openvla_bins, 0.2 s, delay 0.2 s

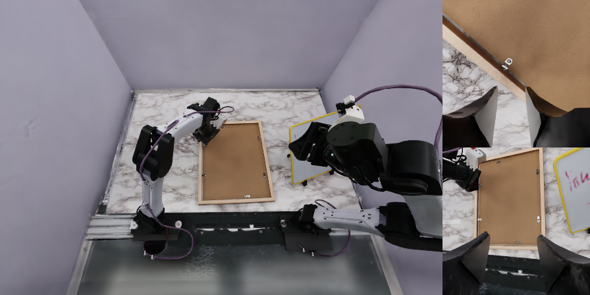R 228 -5 538, -22 -43 88, 94 14 30, 60. L -86 -29 932, 7 28 96, 76 61 -23, 35. Camera 853, 0 -49 -87

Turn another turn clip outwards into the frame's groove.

128 128 128 128 128 128 177 126 127 126 136 120 101 126
